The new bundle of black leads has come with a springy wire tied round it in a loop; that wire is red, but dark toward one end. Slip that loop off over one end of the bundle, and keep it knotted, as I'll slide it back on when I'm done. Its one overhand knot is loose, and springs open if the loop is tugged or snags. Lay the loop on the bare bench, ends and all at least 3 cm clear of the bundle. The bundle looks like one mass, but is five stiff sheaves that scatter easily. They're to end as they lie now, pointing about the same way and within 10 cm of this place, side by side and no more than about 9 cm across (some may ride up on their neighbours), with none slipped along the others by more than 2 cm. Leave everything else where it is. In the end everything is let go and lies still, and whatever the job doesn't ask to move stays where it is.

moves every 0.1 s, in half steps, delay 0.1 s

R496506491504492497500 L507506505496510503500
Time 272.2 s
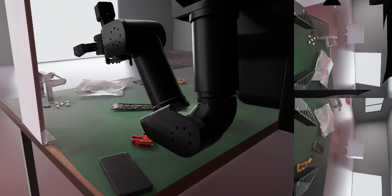C516 R561518568420526555556497583108e638547469 L452523472448526581584500554108e526552367

R492512479509486492500 L514514510491518506500
R491522471510482490494 L516522511485524509500
R485526464512476488494 L523524516485532509500e431474443
R487530464514474485492e574474495 L523526516483532509500e427468444
R488530466514474485495e575470499 L518530511481530509500
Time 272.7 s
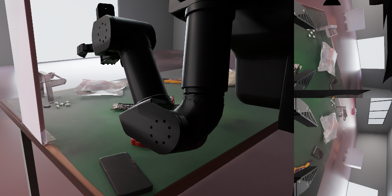C516 R558521560413527542538483591102e647544466 L457527476467533588594511532108e514547358

R490534465512476486494 L525526516485532509500
R487530462512476488500 L524526518486532511500
R487528462514474487494 L526528518483534509500
R487530464514474485495 L524526518483534509500
R488530466514476485493 L524524518484532511500
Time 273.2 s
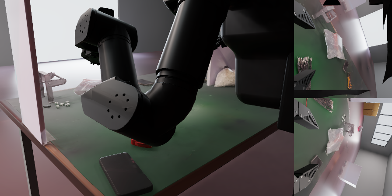C516 R554527551409532526516469594095e659539467 L464533480489543590598521502108e498538352

R485526464514474487495 L526526518484532511500
R485526462514474487494 L524526518483532509500
R485528464514476487500 L523526516483532509500
R485526462514474487494 L524524518486532511495
R487526464514474487495 L524524518486532511495
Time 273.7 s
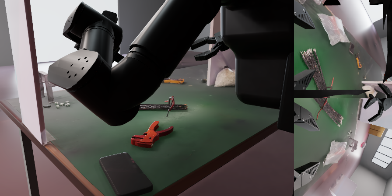C516 R550533541409540510490456589086e665534471 L471539484511555583591527470108e483527353

R488526466514474487493 L524526518483534509495
R485526464514474485495 L524524518484534511500
R485524464514476487494 L522524518486532511500
R485522462514474489500 L524524518485532509500
R485524464514474487494 L524524518483532509500
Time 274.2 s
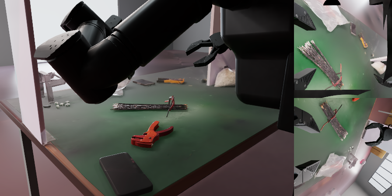C516 R547539532413550495465447577077e668529479 L478546488529568567574528439103e473520364

R486522466514474487495 L524524520484532511500
R485522464514474487494 L524522520486532511500
R485524464516474487495 L526522518485534509500
R485522464516474487494 L524524518485534509500
R485522464514474487495 L522524520486532511500
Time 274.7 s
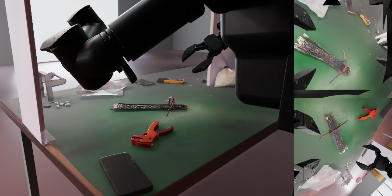C516 R543545522423561483442443559069e667525489 L485552492540579546549524416103e469517381

R485520464514474489494 L522524518484532511500
R485520464514474489495 L524522518483532509500
R485522464514474487494 L524524518485532509495
R483522464516474487495 L522524518486532511495
R486518468514476489494 L519522515486530511495
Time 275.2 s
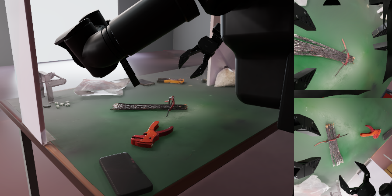C516 R539551511437573474423445533060e662521499 L492559496543589518516513402100e470513401

R487514474511480492495 L517518513487524508500e505464560
R490512479509484494500 L510516512489518506500e503462548
R494506489506490497500 L501510506493510505500
R496504491506492497500 L505508503494508503500
R496506491505492495500 L507508503494510503500
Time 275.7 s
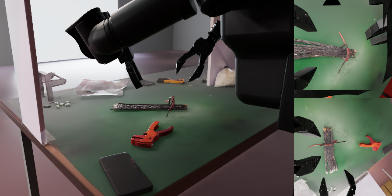C516 R537554507444578472417447520055e658520504 L495562499540591506501506400098e472508413

R494506487505490495500 L509508506494512503500e505474528
R492506489506492497500 L505508505494512503500e503470528
R494506489504492497500 L499508504495510507500
R496506487504492497500 L505508505495510505500
R495504493 L505506503496506503500
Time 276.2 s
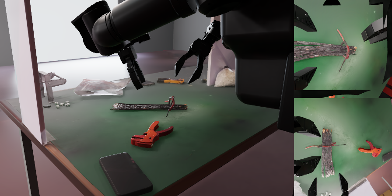C516 R536556504449581471414450510055e654521506 L497564500538593497490500401098e474504419

R497500496
Le496490499
Le496490499
L496500499
hold
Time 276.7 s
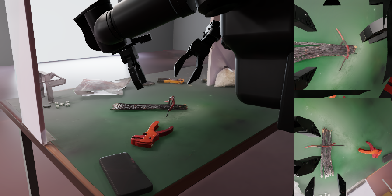C516 R536556503449581471414450510055e653521507 L497565500537593496489500401098e475503421

hold
hold
R490516492499498496494 L512516498501500506494
R479530484499498492494 L522532496502500512494
R472542479498500490488 L531546492501502514488
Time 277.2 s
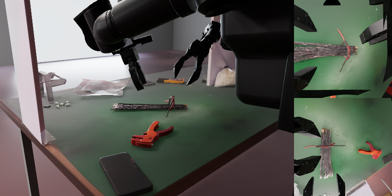C516 R535558502451582471413452509052e651522507 L498566500534594497490500400095e474503420

R471544477498500488488 L531552490501502516490
R473546476498500488488 L525552491501502518488e500502498
R476540480498500490490 L519546493501502516490e500498502
R485526486499500494493 L509530494500502510493
R488522492499500494492 L508524499499500508492
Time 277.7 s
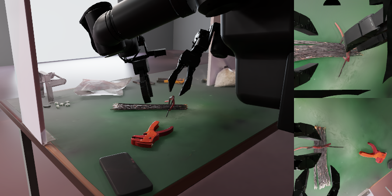C516 R529568497459586470409460509035e641528506 L503578499520598498490500400080e474505419

R491524494499500494494 L506526499499500508495
R491518494e487496508 L509522496501502506500
R495512495499500496500e492492512 L506516497
R498512500 L504514497501500504500
R498508500500500498494 L502510498498500502494
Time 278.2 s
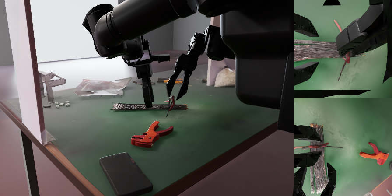C516 R527572495462587469407463509029e638529507 L504583499514599499490501400074e475506420

R500504500500500498494 L506504497498502500494
R500502500500500500488 L504502499500500500488
R500502500500500500488 L504502499500500500488
R500502502500502500488 L502502500500500500488
R500502502500502500491 L502502498500500500488
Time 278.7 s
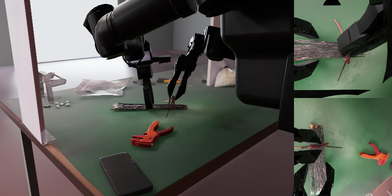C516 R526573495463588469407464509013e637528507 L504583499514599499491500400059e475506420

R500500500500500500493e502490510 L502502498500500500488
R500500500500500500494e502490510 L500502500500500500488
R502500502502500500495 L500502502500500500488
L500500500500500500488
R500498500 L500498500500500498488
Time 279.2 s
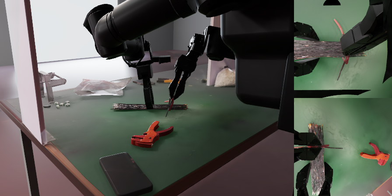C516 R526573495463588469407464509004e638528508 L504583499514599499490500400050e475506420

R500496500 L502494500499500494488
R500494500500500500504 L500490500501500492488
R500494500 L500486500500500490494e494488499
R500494502 L500486502499500492494e494486503
R500496500 L494488503499500496494
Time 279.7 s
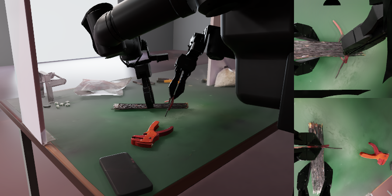C516 R526572495463588469407464509004e638527508 L504582499520598498490500400047e475506419

L496490503500500498504
L498492502
L499492504
L499494504
L499494504
L501492504
L500494502
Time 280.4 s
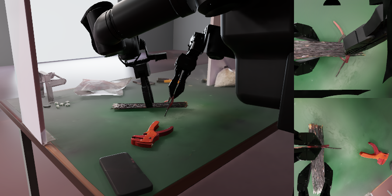C516 R526572495463588469407464509004e638527508 L504581499521598497490499400047e475505420

hold
hold
hold
R512498500
R524498498
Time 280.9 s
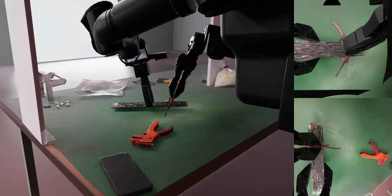C516 R527572495463588469407464509004e639527508 L504581499521598498490500400047e475504420

R542498496
R556498494
R562498495
R564498495
R564498495
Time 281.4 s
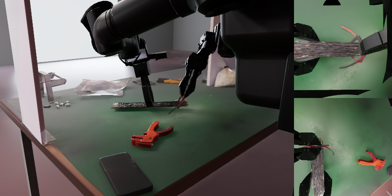C516 R539571494463588469407464509004e651521508 L504581499521598498490500400047e475504420

R564498495
R564498495
R564500493
R557504498497488509500 L500502500500500502500
R547508502495476519500 L500506500
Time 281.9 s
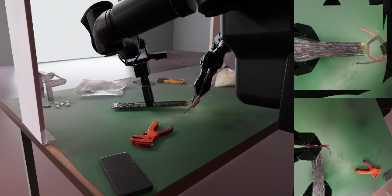C516 R554569492461586468408461507004e666508508 L504581499521598498490500400047e475504420

R546514518496476521500 L502510500501500506500
R544514519494476521500 L502512500501500508500
R539516524494476521500 L506510499501502506500
R533516527494476523500 L504510499501502506500
R528514530494478525500 L504508499
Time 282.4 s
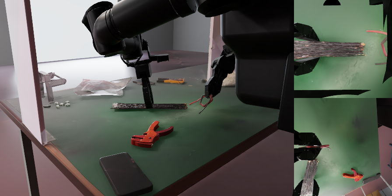C516 R564571495453575453419442488004e669502509 L503583499516599499491500400047e475505420

R524512532494478525500 L504506501500500502500
R516510534496478523500 L502504502
R508510533496482521500 L504504501
R503506528497486517500 L504504499
R502504522496490513500 L504504499
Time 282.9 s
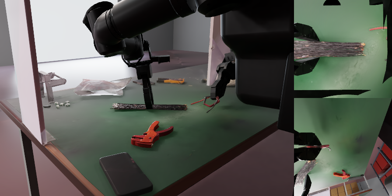C516 R571575501451563440436427475004e658513510 L504583499514599499491500400047e475505420

R501502518498492511500 L504504499
R508504521501492508500 L502502500
R507502517501492508500
R506502513499490506500
R506502511499490506500e484478521
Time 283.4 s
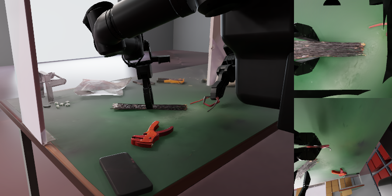C516 R572576505450557435446420473004e652509516 L504583499514599499491500400047e475505420

R504502509501494504500
R501500504
hold
hold
hold
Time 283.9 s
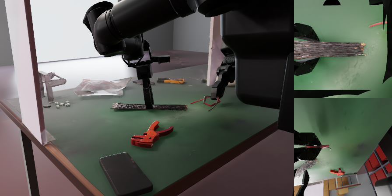C516 R573576507450555433449419471004e650506519 L504583499514599499491500400047e475505420

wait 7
R500504502500500500514 L502502500500500500514
R503508504500500500509 L502502500500500500514
R503506506500500500519 L502498498498502500526
R503504508500500500514e498482511 L496494499498500500520
R509500515500500500512e499474514 L494484501500500502517
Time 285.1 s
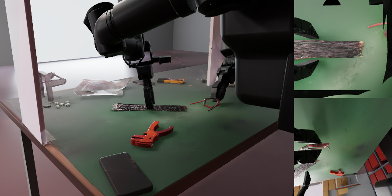C516 R573577507450554433449419472022e650506519 L505584499514599498490500401071e475504420

R520500521502500498506 L492472501500500500509
R519480527 L490452502500500500505
R520464531 L486438502
R515446528 L487430504
R510436523e513446514 L487428504
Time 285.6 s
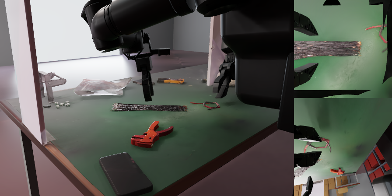C516 R577571512450555433449419472028e651499521 L503572499514599498489499401080e473500420

R509438515 L489438504
R506444511 L489450504
R505468507 L492472501e492474499
R505492505 L494488503e494482499
L494498499
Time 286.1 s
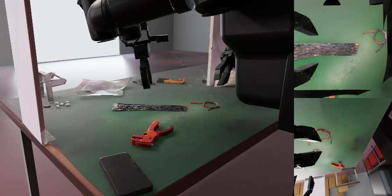C516 R578560514450555433449419471028e653491523 L502563499515599499490500401080e471495420

L496498499
L496498499
L496498501
hold
hold
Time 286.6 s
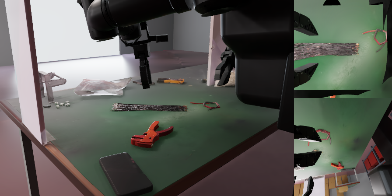C516 R579560514451555433449419471028e653490523 L501563499514599498490500401080e471495420

hold
hold
hold
hold
hold
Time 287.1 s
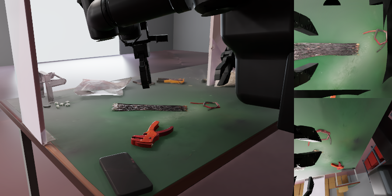C516 R579560514450555433448419471028e653490523 L501563499514599498490500401080e471494420

hold
hold
hold
hold
hold
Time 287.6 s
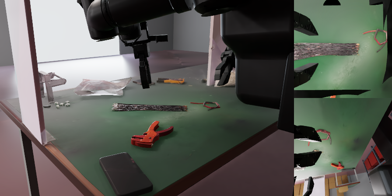C516 R579560514450555433448419471028e653490523 L501563499514599498490500401080e471494420

done
